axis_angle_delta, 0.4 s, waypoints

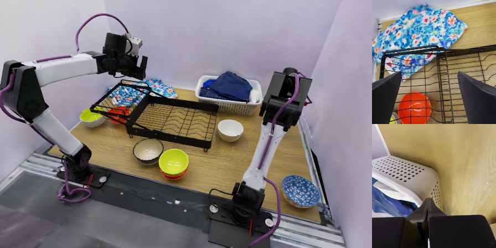R 516 -367 106, 58 -1 -82, -81 5 -58, 0. L 413 238 261, 92 2 -39, -5 -98 -17, 85. Camera -330 -207 652, 74 20 -65, 27 -96 0

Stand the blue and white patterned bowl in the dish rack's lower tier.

right position: -0.5 -4.1 -1.1; rotation: -0.10 0.50 0.86 1.9
left position: 0.0 0.0 0.0
